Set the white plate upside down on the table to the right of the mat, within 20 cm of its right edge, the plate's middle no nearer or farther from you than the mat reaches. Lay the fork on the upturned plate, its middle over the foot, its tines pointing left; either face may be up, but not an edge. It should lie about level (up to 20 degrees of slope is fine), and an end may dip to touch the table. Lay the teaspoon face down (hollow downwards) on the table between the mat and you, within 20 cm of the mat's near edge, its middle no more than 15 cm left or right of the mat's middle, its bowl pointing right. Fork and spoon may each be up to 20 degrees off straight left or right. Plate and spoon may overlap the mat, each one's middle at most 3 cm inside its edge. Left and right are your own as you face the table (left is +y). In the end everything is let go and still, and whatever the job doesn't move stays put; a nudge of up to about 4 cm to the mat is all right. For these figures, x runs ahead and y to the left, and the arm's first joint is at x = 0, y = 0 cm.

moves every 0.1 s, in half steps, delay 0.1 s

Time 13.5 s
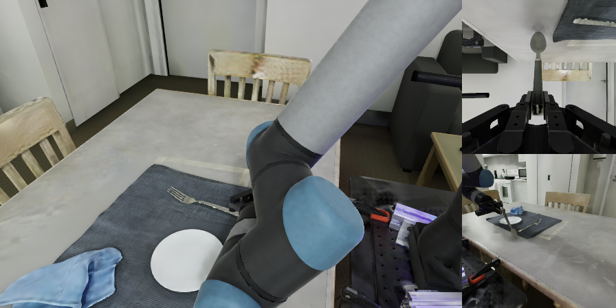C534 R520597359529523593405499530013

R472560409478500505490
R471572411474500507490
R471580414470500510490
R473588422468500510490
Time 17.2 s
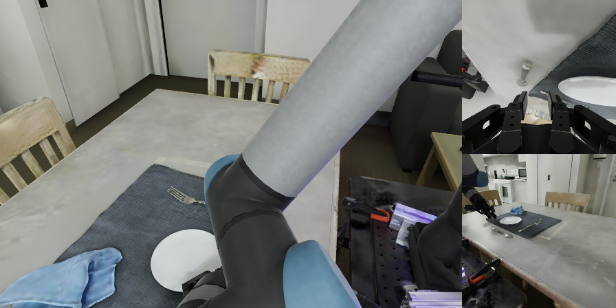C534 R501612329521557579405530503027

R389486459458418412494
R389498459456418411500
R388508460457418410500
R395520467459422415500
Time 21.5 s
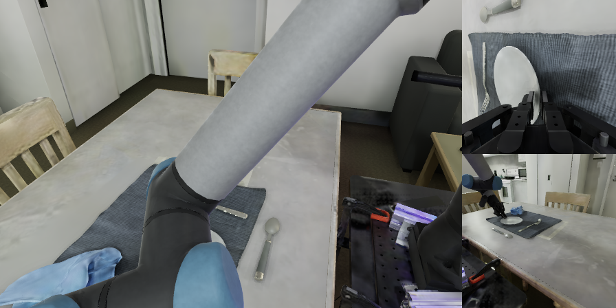C534 R475624329519572567481570431009

R498488499500500500491
R498468499504500500491
R498450499507500500491
R498426499515500498491
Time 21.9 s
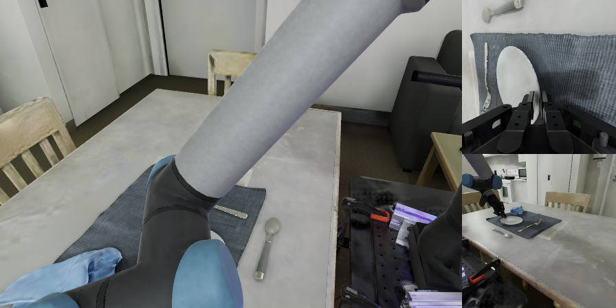C534 R475622330519571567481570431008

R498408499522500495492
R498412499522500495493
R498420499522500495494
R498444499517500496495
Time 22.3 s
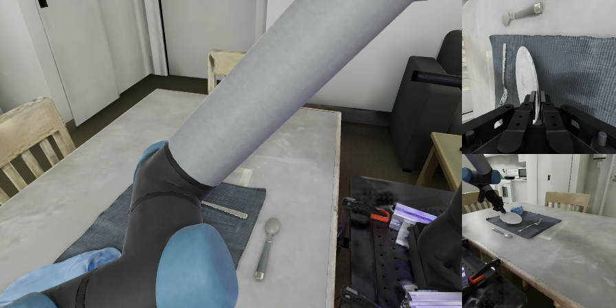C534 R476613330520566572483575437005

R497464498511500497495
R498480496
R498490496
R498494496
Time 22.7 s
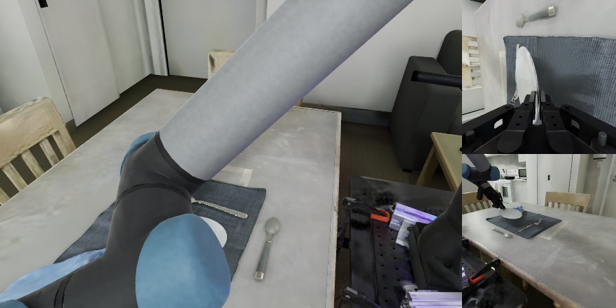C534 R475608330522561576484579441005

R498496496
R497498498
hold
hold
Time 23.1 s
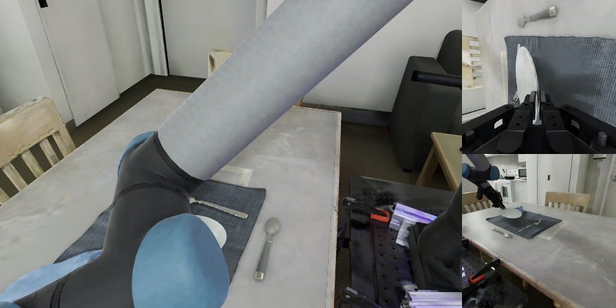C534 R475607330522561576484579441005

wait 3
R504498509503506507495
R507496519507512511495
R515490540516526527495
R521486560525540539495
R530480585537558558495
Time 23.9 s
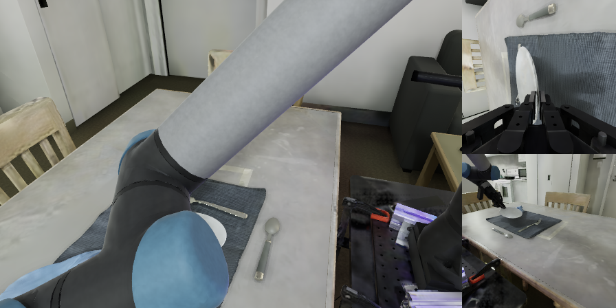C534 R475606331522560577477580444005

R535474602545572571495
R540472617552580580495
R543468624557584585495
R545468627561584588495
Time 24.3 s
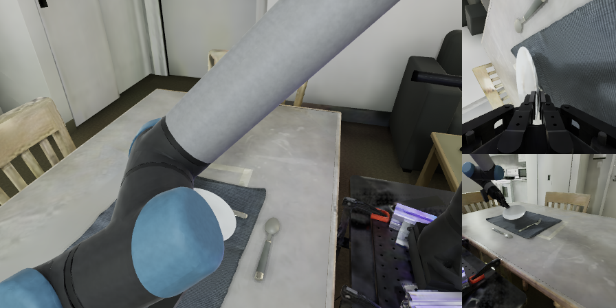C534 R479603342528553580443576469005

R547468629563584591495
R546468630566582591495
R546468630568580592495
R546468630570578591495
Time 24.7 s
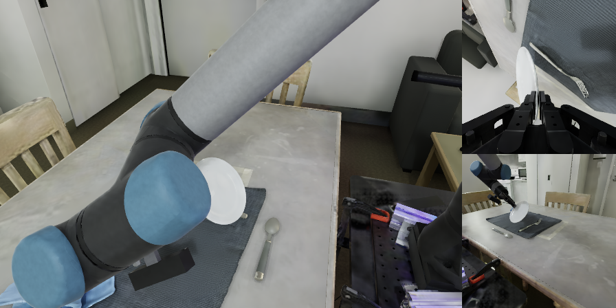C534 R483599358538545581415551512005

R546468630572576592495
R544472629575572592495
R544476629578570591495
R544486629580568590495
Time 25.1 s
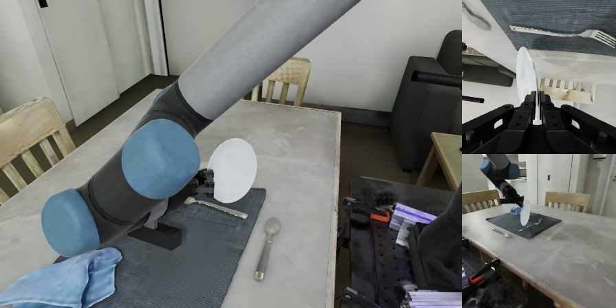C534 R489596373548537580413507549005

R543494628583566590495
R543506628587564587495
R543516628590562587495
R543524628593560584495
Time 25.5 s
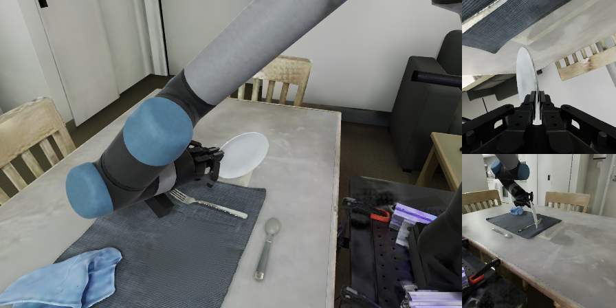C534 R493594388557530576436457564005

R544528629594558583495
R544536626596556581495
R544540626597554579495
R539550614589548570495
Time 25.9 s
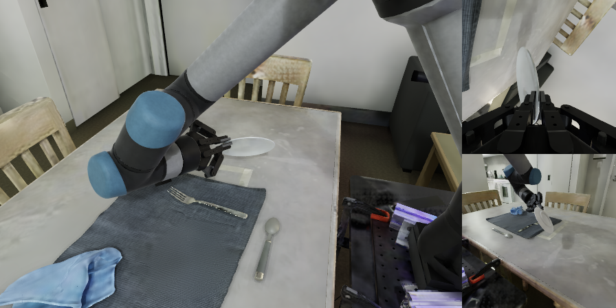C534 R498597403566523572474418550005

R536556601581542563495
R528558576561532545495
R522560556545524533495
R515552536528516520495
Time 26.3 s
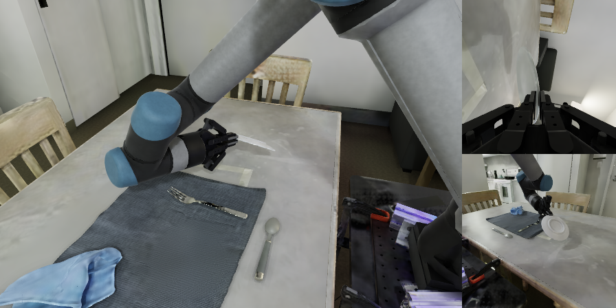C534 R502603416573518566506402521005

R511546521514508511495
R505536510506504506495
R504528505
R502524501498502503514
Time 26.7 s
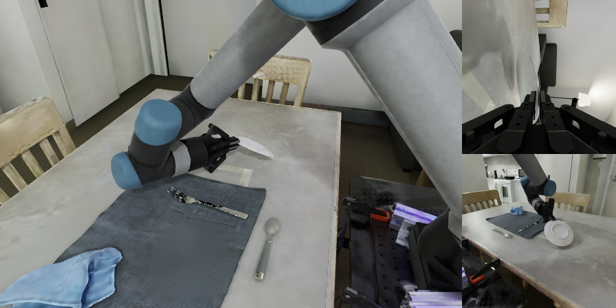C534 R503608419574518564513402512005

R501522498495502504500
R500524496491502506508
R500526493489500510508
R500528493486500515507
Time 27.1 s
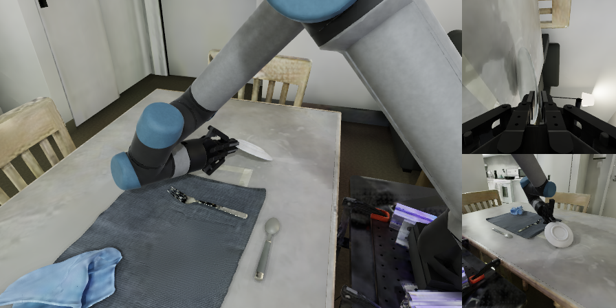C534 R502609419574520564515402512010

R500528493482500517500
R500530493480500521500
R500532493478500524507
R500532496477500526508
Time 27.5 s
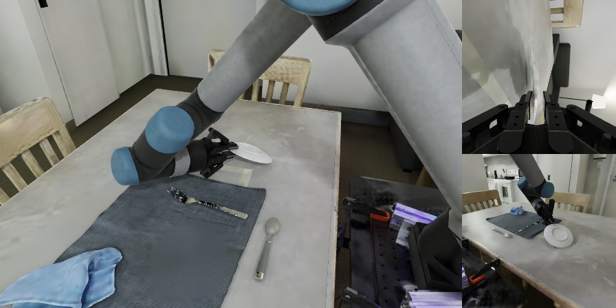C534 R502613418572530563523404519016

R502534497476500527506
R504534498473500528508
R506532499473500528506
R506530499474500526505
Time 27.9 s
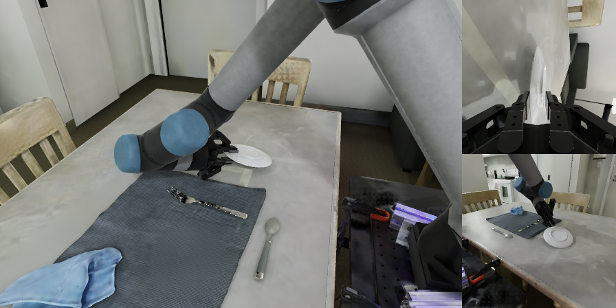C534 R501617418568544559533410528022

R504528500476500527500
R504526500478500524500
R506522501479500522500
R507518500484500518500
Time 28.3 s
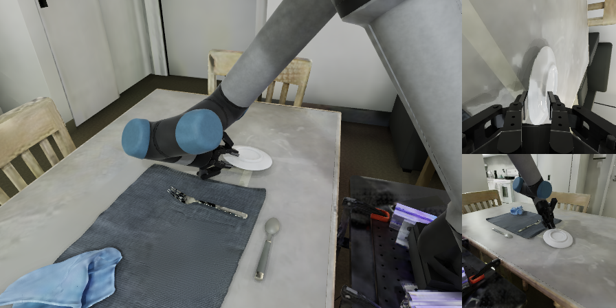C534 R501620418562556554543417537026

R507514500487500513500
R506510499490500508500
R506508499494502506500
R506506499
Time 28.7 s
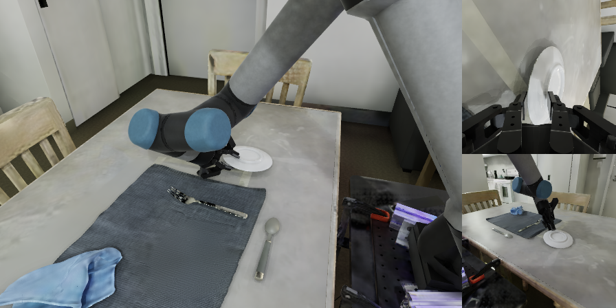C534 R502622418558563551548423541027

R506504499
R506502499
R506502499
R504502498
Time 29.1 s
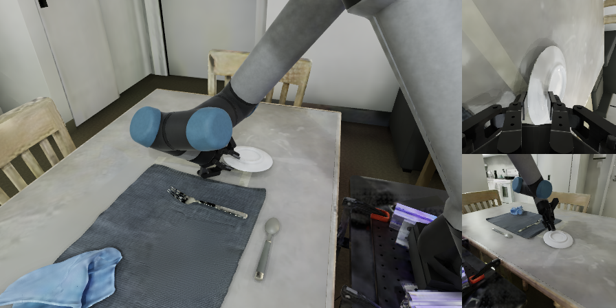C534 R502622418558565550549424542027

hold
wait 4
R497498498
R495498497
R490496494
